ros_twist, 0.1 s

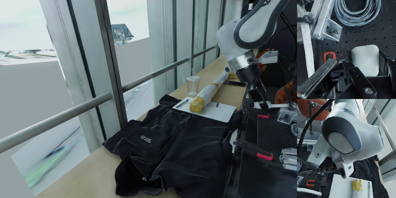R 288 -48 145, -55 3 -83, 3 100 2, 45. Camera 328 621 443, 58 -70 -42, -79 -60 -8

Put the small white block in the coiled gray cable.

twist: {linear: {x: -0.111, y: 0.008, z: -0.007}, angular: {x: 0.00, y: 0.14, z: 0.02}}
gripper: {position: 0.005}
